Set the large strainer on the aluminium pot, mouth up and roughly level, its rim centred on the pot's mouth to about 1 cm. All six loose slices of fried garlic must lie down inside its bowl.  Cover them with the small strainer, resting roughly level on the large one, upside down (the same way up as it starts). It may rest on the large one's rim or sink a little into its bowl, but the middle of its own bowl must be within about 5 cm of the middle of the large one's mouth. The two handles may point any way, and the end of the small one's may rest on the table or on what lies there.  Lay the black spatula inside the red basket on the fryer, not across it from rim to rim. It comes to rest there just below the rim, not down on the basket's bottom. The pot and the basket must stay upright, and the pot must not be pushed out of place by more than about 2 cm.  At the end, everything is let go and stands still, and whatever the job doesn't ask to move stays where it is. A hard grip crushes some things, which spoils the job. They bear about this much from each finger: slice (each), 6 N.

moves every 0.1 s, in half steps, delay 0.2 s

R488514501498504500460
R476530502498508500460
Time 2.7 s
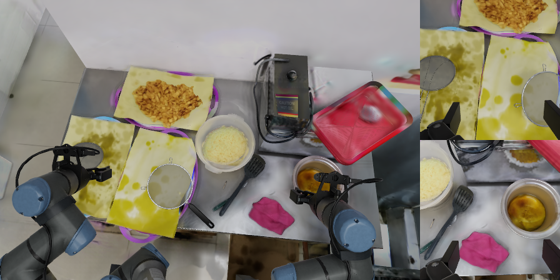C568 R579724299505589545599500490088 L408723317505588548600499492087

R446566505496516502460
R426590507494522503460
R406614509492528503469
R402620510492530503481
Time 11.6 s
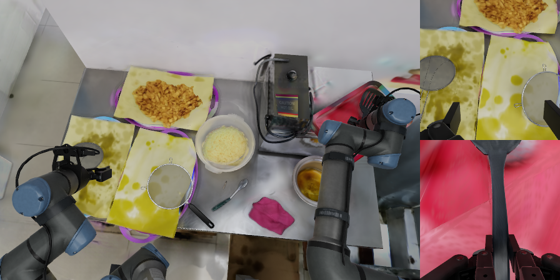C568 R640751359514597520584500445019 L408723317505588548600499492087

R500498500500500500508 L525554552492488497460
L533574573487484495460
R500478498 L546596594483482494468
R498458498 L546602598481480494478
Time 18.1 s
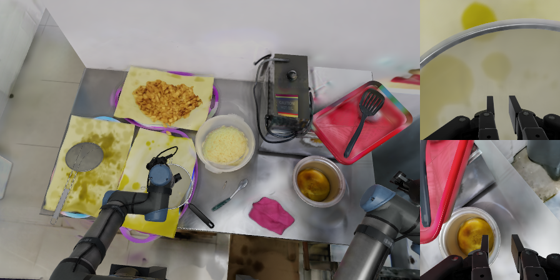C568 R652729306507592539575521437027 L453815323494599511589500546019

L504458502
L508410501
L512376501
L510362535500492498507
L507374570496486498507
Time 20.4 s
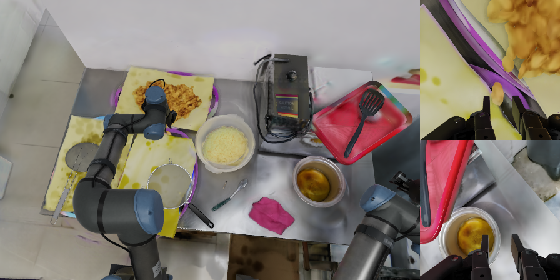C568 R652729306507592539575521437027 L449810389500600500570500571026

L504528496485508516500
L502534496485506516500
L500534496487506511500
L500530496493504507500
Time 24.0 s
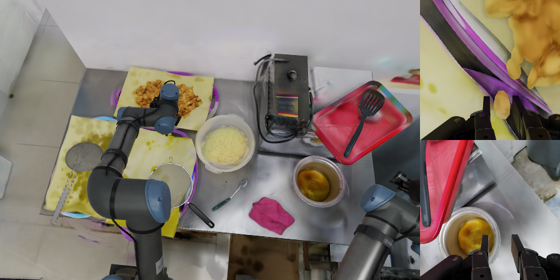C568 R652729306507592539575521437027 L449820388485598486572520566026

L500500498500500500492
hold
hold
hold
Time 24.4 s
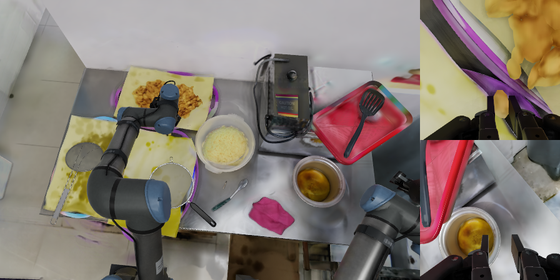C568 R652729306507592539575521437027 L449820388485598487572520566018

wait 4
L502488500
L504478502
L504470504
L505466508
L503474506
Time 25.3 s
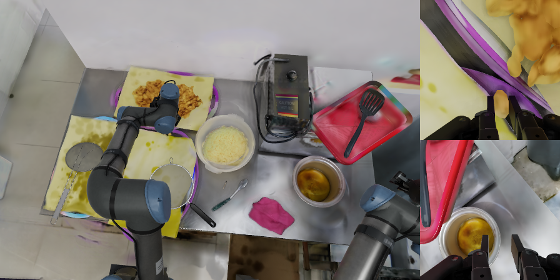C568 R652729306507592539575521437027 L450818388485598486572520566018

L502484504
L500492502
L500492502
L500492502
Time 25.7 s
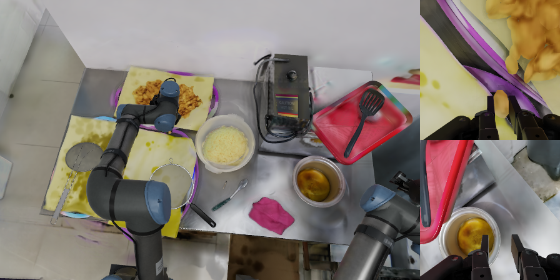C568 R652729306507592539575521437027 L450816388485598486572520566018

L500494502
hold
hold
hold
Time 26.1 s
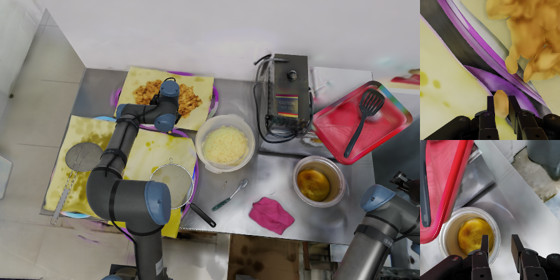C568 R652729306507592539575521437027 L450815388485598486572520566018

hold
L500482498
L502466496
L505438467
L508424439
L512416396
L512422378
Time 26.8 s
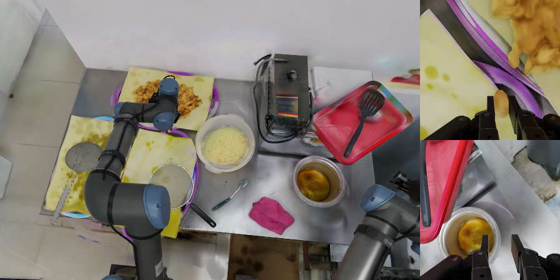C568 R652729306507592539575521437027 L450807386485598487572520566018

L515428364
L515430364502500500500
L514444358510500497500
L512454354518500494500
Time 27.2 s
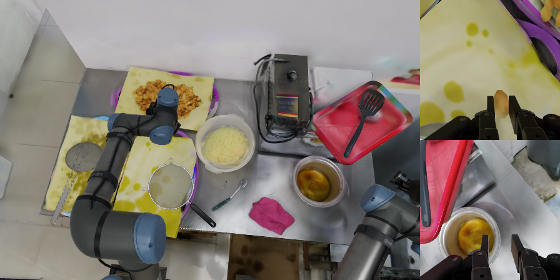C568 R652729306507592539575521437027 L453791361485598487572520566018

L509484352529500489500
L509500352535502486500
L504558381529502489500
L497598414519502492500
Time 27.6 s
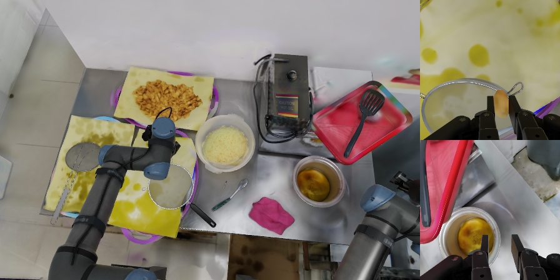C568 R652729306507592539575521437027 L454786338490599499573508568018

L492634457508500497500
L490634477
L491604493
L493576493
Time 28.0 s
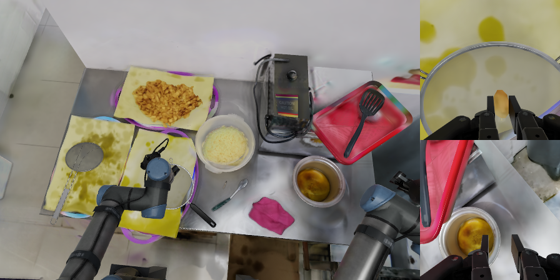C568 R652729306507592539575521437027 L454805323495599512573496568018

L498534496
L498518498
L498504498
L498504498
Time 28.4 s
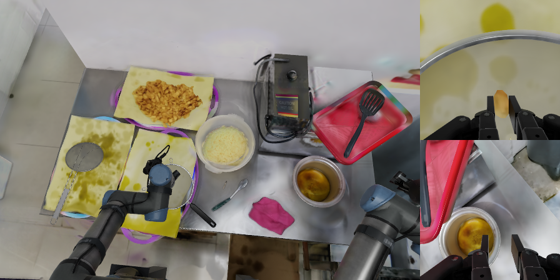C568 R652729306507592539575521437027 L453814323494599512573496568018

L500504498
L500504498
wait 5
L500500500500500500507
L500500500500500500507
L500500500500500500507
hold
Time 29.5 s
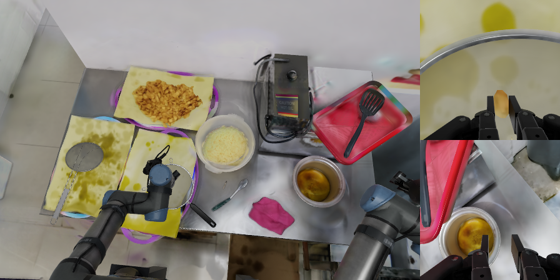C568 R652729306507592539575521437027 L453815323494599511573496568021

L502480500
L504460500
L510412501
L514378501
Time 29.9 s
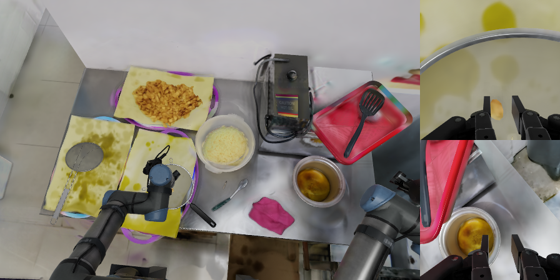C568 R652729306507592539575521437027 L453813322494599511573497568025

L513362533500498498500
L510372563496496498500
L500428617494494497500
L494476641489492495500
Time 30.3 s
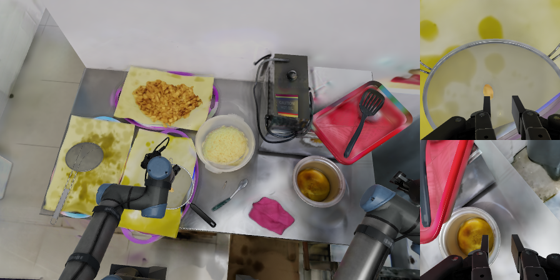C568 R652729306507592539575521437027 L456793325495599510573497568025

L486524660491494495500
L486530658491494495500
L483544654494496497500
L481550655494496497500
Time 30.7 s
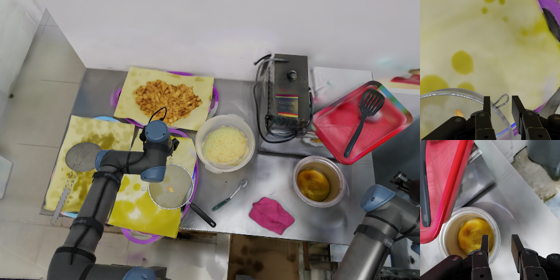C568 R652729306507592539575521437027 L454789350497600505570499571025

L481556653
L481556653498498498500
L481558651498496498500
L481558651
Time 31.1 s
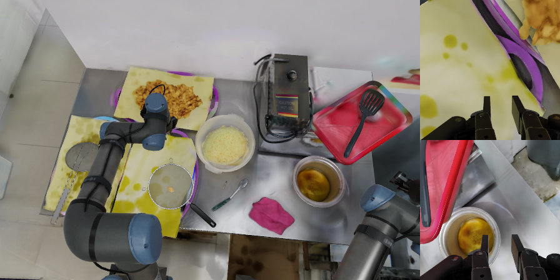C568 R652729306507592539575521437027 L451799381498600502569500572025

L480556643496498498500
L482552639
L486540604496498498500
L491528573
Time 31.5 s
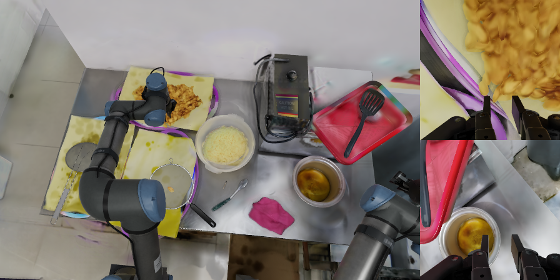C568 R652729306507592539575521437027 L448808405499600500568501573025

L495512531
L497506514
hold
hold
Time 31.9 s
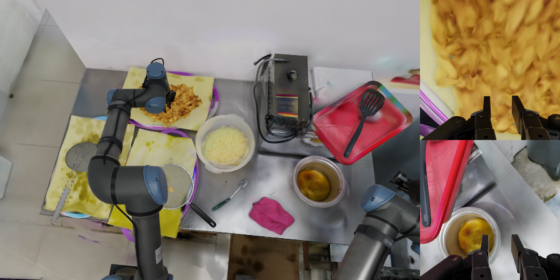C568 R652729306507592539575521437027 L447813417499600499567501574025

hold
L498506500
L498514500
L498526500
L500532498
L500530498
L500526498
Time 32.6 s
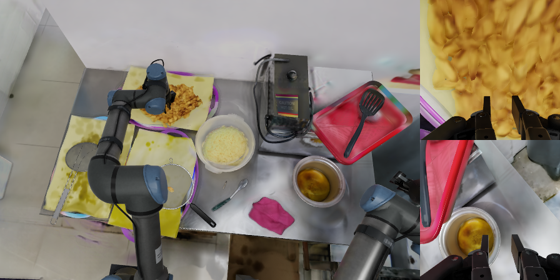C568 R652729306507592539575521437027 L446816417499600499567501574025

L500516498
L500508498
hold
hold
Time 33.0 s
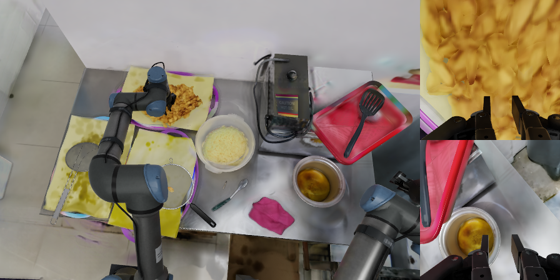C568 R652729306507592539575521437027 L446820417499600499567501574025

hold
L500500500500500500493
L500502500500500500493
L500502500500500500493
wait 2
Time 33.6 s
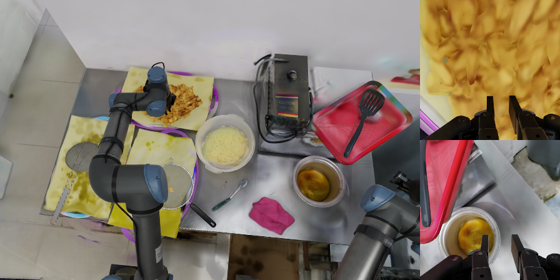C568 R652729306507592539575521437027 L446820417499600499567501574018

hold
L500482498
L502464496
L506438459
L509420429
L516420382
L519426367
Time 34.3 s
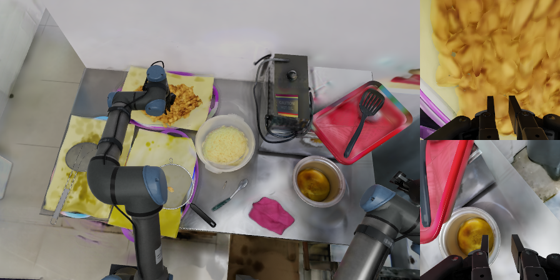C568 R652729306507592539575521437027 L447812410499600498567502574018

L521432353
L520432355
L520434353
L520432355
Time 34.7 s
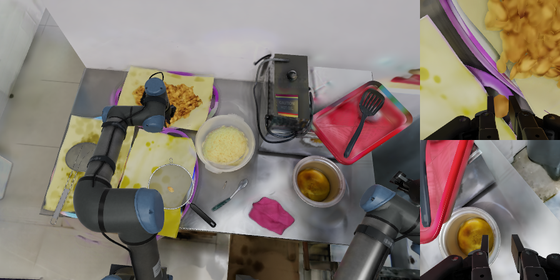C568 R652729306507592539575521437027 L450801385499600498567502574018

L520436353
L519442351504498502500
L519458347508498503500
L519466345513500505500
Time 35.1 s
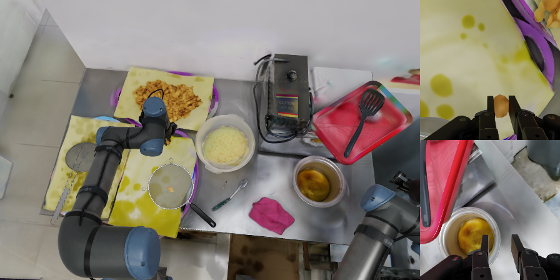C568 R652729306507592539575521437027 L453790358499600499567502574018

L517486344515500507500
L517500346517500506500
L509554372515500507500
L506594401511500505500
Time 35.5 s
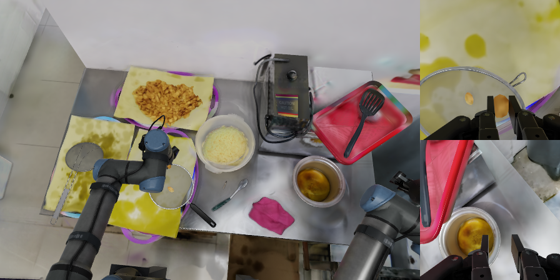C568 R652729306507592539575521437027 L456787333496600505567498574018

L500630442
L498632462
L496606482
L497574486
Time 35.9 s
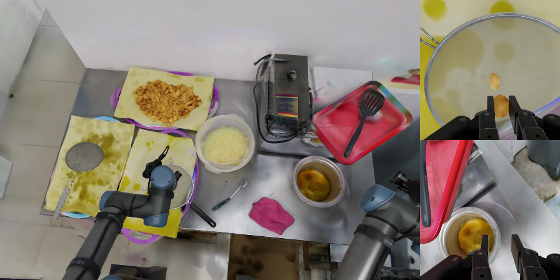C568 R652729306507592539575521437027 L457807316494599511567496574018

L500530496
L500512498
hold
hold
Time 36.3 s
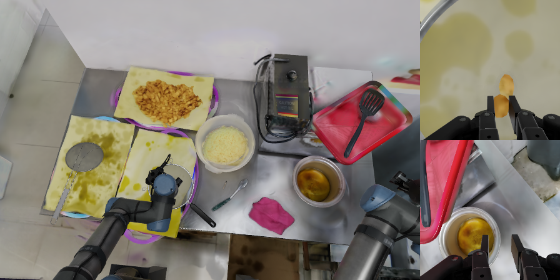C568 R652729306507592539575521437027 L457816314494599511567496574018

L500498502500500500507
L500498502500500500507
L500498502500500500507
hold
L500480504
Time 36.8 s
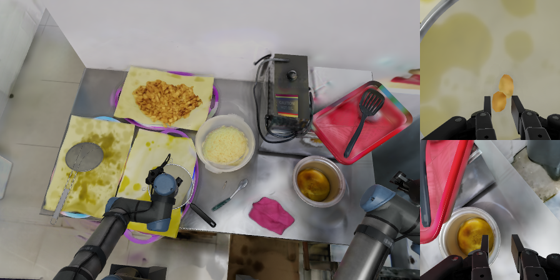C568 R652729306507592539575521437027 L457816315494599511567496574025

L501462506
L504418516
L504388520
L505366546
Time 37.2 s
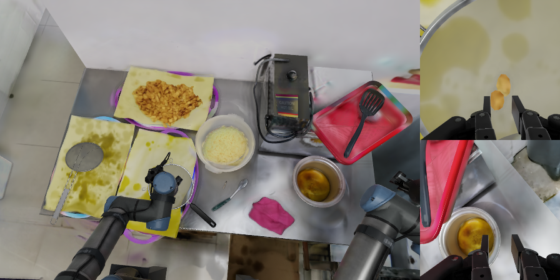C568 R652729306507592539575521437027 L457810315494599511567496574025

L504368564498498498500
L501418608496494496500
L497464635491490495500
L493514655489490495500
